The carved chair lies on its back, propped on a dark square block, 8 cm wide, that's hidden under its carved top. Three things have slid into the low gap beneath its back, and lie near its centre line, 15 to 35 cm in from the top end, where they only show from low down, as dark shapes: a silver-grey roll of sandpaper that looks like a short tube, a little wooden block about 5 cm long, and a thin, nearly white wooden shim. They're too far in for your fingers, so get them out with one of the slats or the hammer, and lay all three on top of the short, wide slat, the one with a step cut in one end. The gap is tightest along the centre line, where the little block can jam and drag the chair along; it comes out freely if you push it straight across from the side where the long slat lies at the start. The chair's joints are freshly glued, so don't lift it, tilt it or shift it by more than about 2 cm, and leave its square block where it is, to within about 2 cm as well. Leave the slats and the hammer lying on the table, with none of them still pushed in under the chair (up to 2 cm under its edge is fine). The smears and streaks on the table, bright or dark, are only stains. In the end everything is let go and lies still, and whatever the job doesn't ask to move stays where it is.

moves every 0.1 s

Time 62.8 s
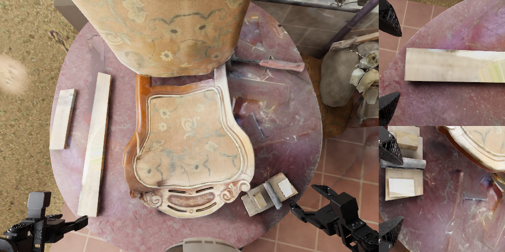C579 R587696230475587544588502547090e612609126 L381702204500600508600501497093e383552183

R516471508501500498505
R508490505
R501499501
hold
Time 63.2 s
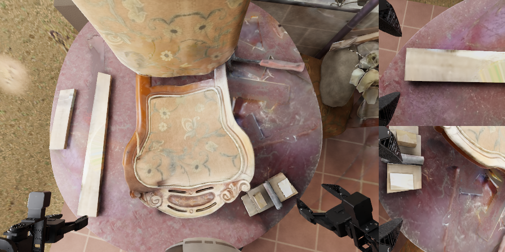C579 R590691231477587544588500547092e612609126 L381702204500600508600501497093e383552183

hold
hold
hold
hold
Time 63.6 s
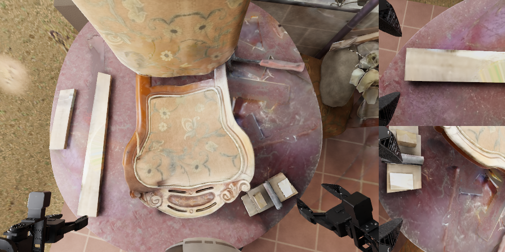C579 R590691231477587544588500547092e612609126 L381702204500600508600501497093e383552183

hold
hold
hold
hold
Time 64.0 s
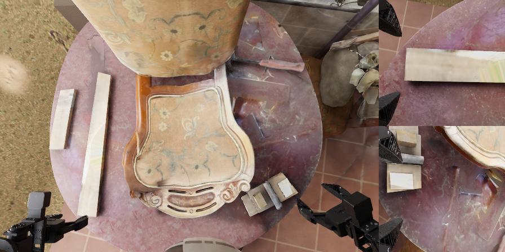C579 R590691231477587544588500547092e612609126 L381702204500600508600501497093e383552183

hold
hold
hold
hold
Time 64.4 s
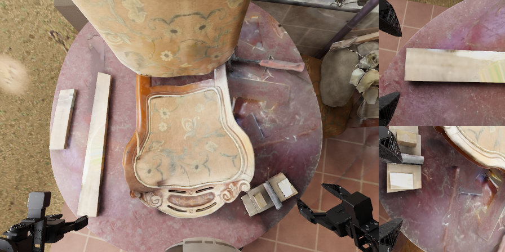C579 R590691231477587544588500547092e612609126 L381702204500600508600501497093e383552183

done
